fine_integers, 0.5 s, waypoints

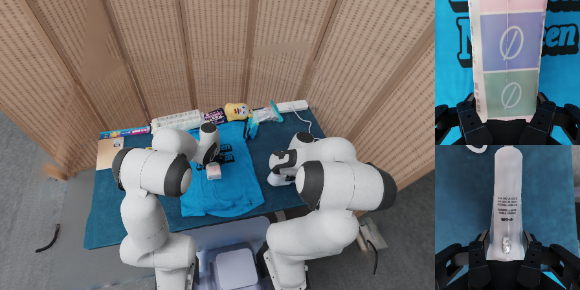R 366 -333 91, 0 0 -100, -99 10 0, 45. L 453 51 83, -1 -1 -100, 8 -100 1, 66. Camera -163 42 1186, 56 -2 -83, -7 -100 -2
36649,-33261,9129,21053,-23271,-41,4492,45251,5089,8346,31265,1324,-159,6630

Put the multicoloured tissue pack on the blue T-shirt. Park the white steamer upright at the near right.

37221,-33700,8329,21100,-23216,15,527,46873,2374,4946,31390,1749,-53,2661
